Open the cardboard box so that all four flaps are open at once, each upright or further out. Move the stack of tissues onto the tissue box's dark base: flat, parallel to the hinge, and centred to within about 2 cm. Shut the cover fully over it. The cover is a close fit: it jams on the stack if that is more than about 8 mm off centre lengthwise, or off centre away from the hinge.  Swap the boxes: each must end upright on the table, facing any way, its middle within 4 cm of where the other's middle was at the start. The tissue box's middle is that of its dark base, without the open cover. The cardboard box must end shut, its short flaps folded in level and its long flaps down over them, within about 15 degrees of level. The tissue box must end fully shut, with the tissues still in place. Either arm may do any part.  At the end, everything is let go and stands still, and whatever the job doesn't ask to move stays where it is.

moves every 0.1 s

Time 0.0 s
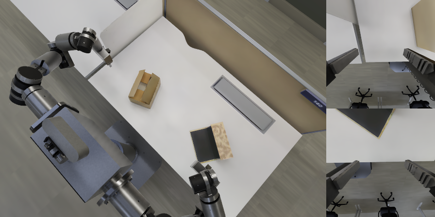C576 R550779225500600498570498428078e556733171 L409778397500600499568500426078e354732398

L513499493500507500492
R498501499 L526497485500514500492
R498502498 L540495477500521500482e535482504
R499501499 L549495472501527500484e544476502
L553493471501529500479
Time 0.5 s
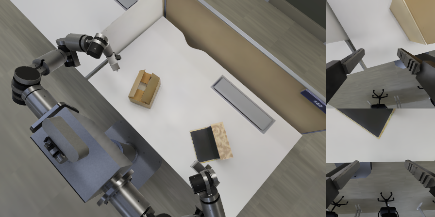C576 R549779225500600498570498428078e556733171 L427777387499600499537500407051e370726397

L553494470501528500483
L555494469501528499479
L553494470500528500482
L553493470500528500480
L554493469501528499484
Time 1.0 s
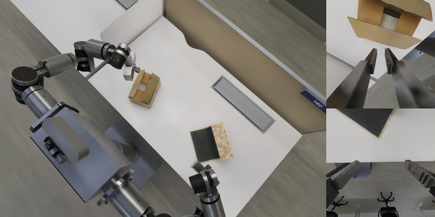C576 R549779225500600498570498428078e556733171 L456775370499600498483498401012e396720386

L541500476501521499487e538498465
L531506482501515500490e528506468
L515515489500508501500
L504520497
L500513499
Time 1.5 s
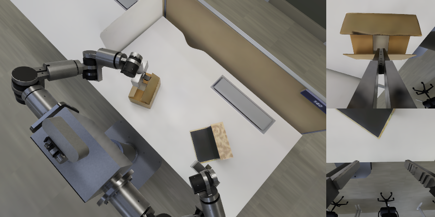C576 R549779225500600498570498428078e556733171 L467780363499600498465498406000e406721374

L500503500e500506496
Le501505497
hold
hold
hold
R508504505503505495495 L501514498
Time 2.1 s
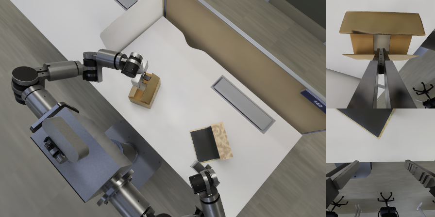C576 R550779226502600499569498427076e556734171 L467782364499600499465499406000e406723373

R517509509506509490495 L502528496
R526514514509514485489 L501534496
R533516518511518481490e496503489 L500536498e496524488
R536516520512519480486e494506493 L504526498e501518485
R536517519512519480488 L508516496
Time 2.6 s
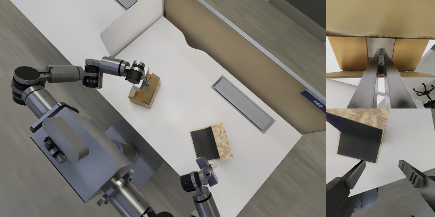C576 R566786235535593512542496409056e553737167 L467798362498600499465499406000e406731368

R534521519511517480488 L514500494
R534524518510516482490 L518487493499500499500
R527530512507511489494 L525482491496500495500
R520533508503505494500e487515500 L530481488494501492500
R512531504501502497500e490512500 L534488486494500487500
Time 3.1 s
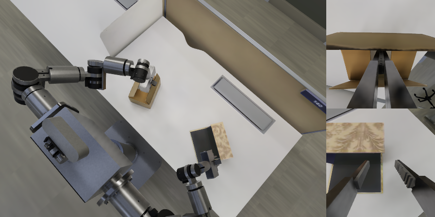C576 R581801241558581513521501402044e547746168 L481792357508599493464496407000e411726364

R508526503 L537495486494499482500
R504513501 L532505488495500483500
R500502501 L526511491497500484500
L500504500499499491500
L476496509
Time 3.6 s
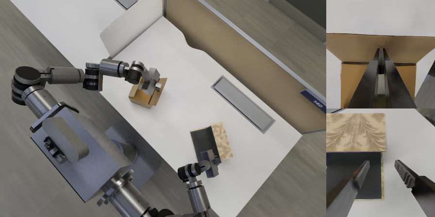C576 R583806242558580513521501402044e545747168 L491792353533593486464499407000e404735366

L461501515503500509500
L453506517506500517500
L453509517508500521500
L454512517509500523500
L465505513506500514500
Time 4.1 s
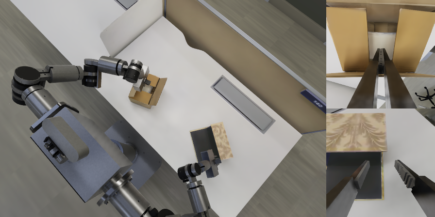C576 R583806242558580513521501402044e545747168 L467796363502600499465499406000e402734371

L476499509502500504500
L477492509
L477486509e484510509
L471487511e480512511
L467491512
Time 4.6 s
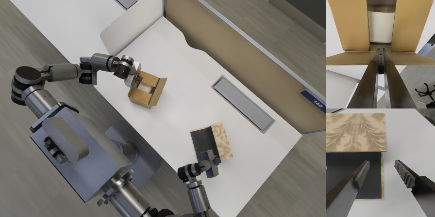C576 R583806242558580513521501402044e545747168 L454791368500600500464500407000e395737376

L469498512
L473504510
L497503501494500500500
L520500492489500500500
L539496485484500499500e528475495
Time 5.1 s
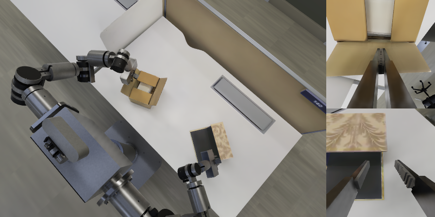C576 R583806242558580513521501402044e545747168 L451792369499599488465489407000e391737379

L547496483480500500500e537465491
L541494485483500499500
L531495487487499499500
L515497494494500500500
L503499499
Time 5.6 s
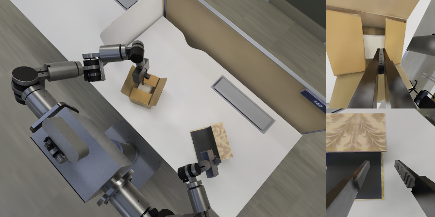C576 R583806242558580513521501402044e545747168 L467790363500594466464468412000e405724374

hold
hold
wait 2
R507510500 L499514500
R513520502 L499528500500502500500
R515523503 L499535495
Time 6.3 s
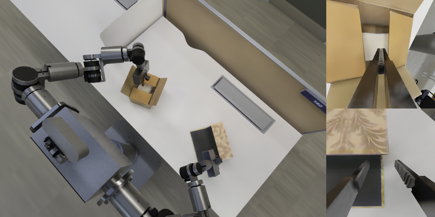C576 R587811242558580513521501402044e545747169 L467798363499594465463468413000e405726372

R517525504 L500536491501501499500
R515522503 L500531489
R513518502 L499526488
R506509502500500501460 L497509488e494507503
R501501501500500501460 L495495488e491505508
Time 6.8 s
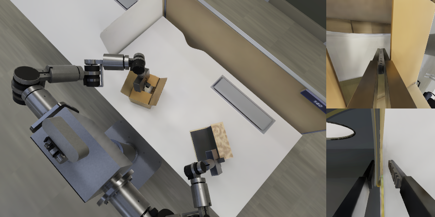C576 R593821243558581512520500402013e545748171 L466809356500594466462469413000e404731370

R500501500500500500478 L494484490499500503500
L495476493498500505500
L496475490499501506500
L494476487501502507500
R507499510500493500498 L492478482505501505500
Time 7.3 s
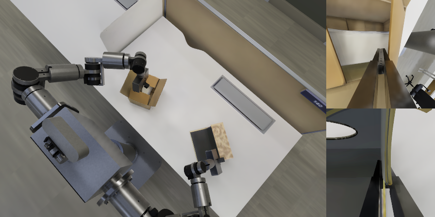C576 R593821244557581514523500403003e545748171 L463797351491594467465466413000e406728370

R513497520500486500498 L490481478507501503500
R516497526500483500498 L489487473510501497500
R518498528500481500498 L488491469514500493500
R517499530501481500498 L488499472510500490500
R515499531501481500498 L491504475506500489500
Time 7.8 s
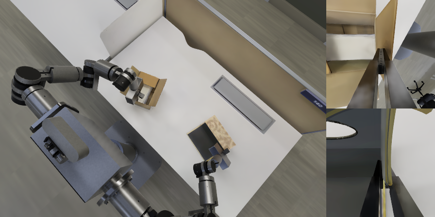C576 R601820259549581533555500417003e550742175 L457791336501599484462486408000e401737369

R514499532501480500498 L499508501510500491500e489524489
R512499532501480500498 L508509525514500494500e495516489
R510498534501480500498 L515513542521498493500
R508499533500480500498 L519515553527498490500
R507499528501484501498 L518515551526499491500
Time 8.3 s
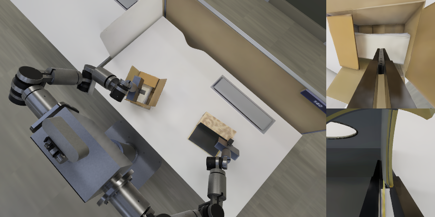C576 R607821275533581548583499444003e555735185 L464798354517596522464526410000e397746365

R505499524502487501498 L516515544522499493500
R501500513501494501533 L512522530512499496500
R499499505500500501533 L509529518504499498500
R500500500500500500516 L507525514e494513486
L506520512e495513483
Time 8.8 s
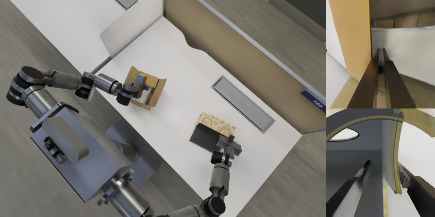C576 R608820280529581552587501451036e556731191 L469810368521590537467542416000e393753359

R496489493e509488486 L504505509
R492477485e513483472 L504490510
R492465478 L504479509500500501500
R485458477 L502473507e510494494
R480452479 L503473509499499503500e514490494
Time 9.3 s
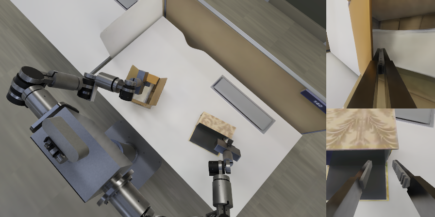C576 R599805272527581552588501452036e560725176 L471802373520591537466541416000e396750358

R475449481 L504476511497499506500
R469457491502508508500e497502478 L506478516495500506500
R466465502505515515500e495511493 L508480519493499505500
R464477512506519520500 L511484524489499504500
R464488518507521523500 L514486529486500504500e517450525
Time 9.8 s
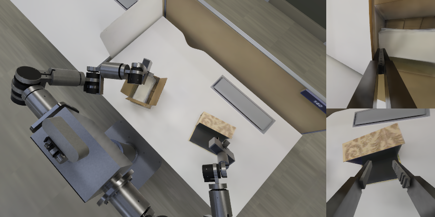C576 R583786272521582552570525433036e559725169 L475793382509597522463524410000e405737362

R465492522508522524500 L514492528489500497500e504464527
R467493523508522524500e492521516 L514496526493501490500
R467494522508522524500e490524515 L504502508496492493514
R466495523508523525500 L496501493498482496509
R467494523507522524505 L493502484498476496511
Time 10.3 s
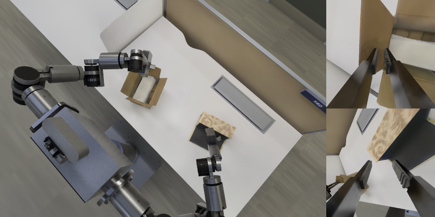C576 R565782285507580560515558420037e556734177 L478792388517597515483518403014e404733369

R467495522506522524505 L491502481498471495510e492516498
R467496523505522524500 L490503480498469495515e492514498
R466496523504523525500 L489503481498469495513
R466496523503522525500 L490503479498469495516
R466497523502522524500 L490503479497469495513
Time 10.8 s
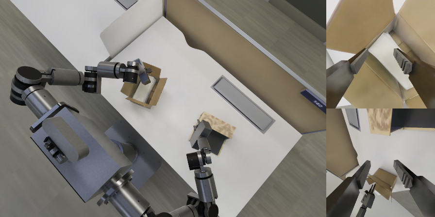C576 R546779297498575566452557433040e550743188 L473793377515597521543512411045e401742363

R467498523500522525500e480519527 L490503480497469495515e499510489
R467498523499521526500 L490503480498468495512e499507492
R465498523498521527500 L490502480498469495515
R466499522496520526500 L490502479498470495512
R467500522495520527500 L493502483498475496510
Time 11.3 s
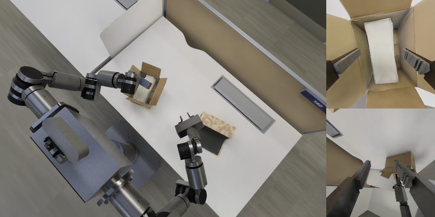C576 R529778310487574566409518462040e539750202 L467794367511596525587503450074e401748355

R467500522495520527500 L494502487498481497507e500501498
R467500522495519527500 L496501493499490498500e499497509
R467500522494518527500
R467500522494518528500
R467500522494518528500
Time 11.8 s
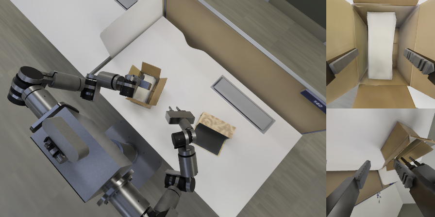C576 R513779322473571566406465500040e528753215 L466794364510596525593500462078e401748355

R466500522494519528500 Le500495509
R467500522494519527500 Le500494511
R475500518496514521500
R480500514497511516500e494500504
R489500507498506509500e502499500
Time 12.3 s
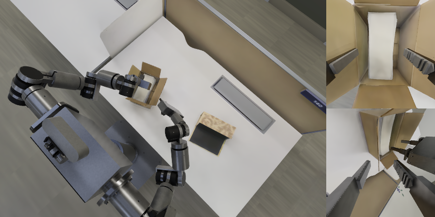C576 R498779332464563569432431527040e518755220 L466794364509596525593501462078e401747357

R497500501
hold
hold
hold
hold
R500503502 L501513501
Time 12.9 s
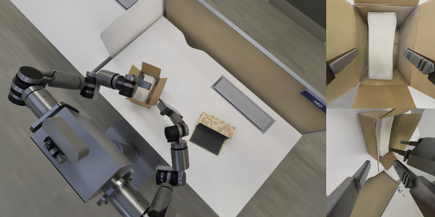C576 R498779332463563569433431527040e518755220 L466795364510596525593500462078e400747357

R499506505 L501526502500501500500
R498508505 L500537501
R497508505e508496500 L500544501
R498507505e511494500 L499538500
R499507505500500499500 L499529500
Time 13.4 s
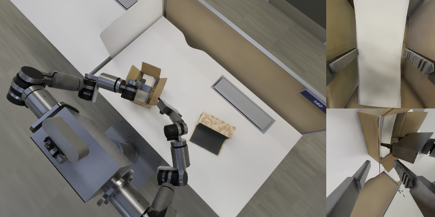C576 R497783334463562569433431527040e520753221 L467814364510596525592500462078e397752356

R499508505 L500523500
R498508505 L500518500
R498504503e505496501 L500509500500500500460e499504492
Re507496500 L500502499500500500460e500503493
R502500500 L500501499500500501460
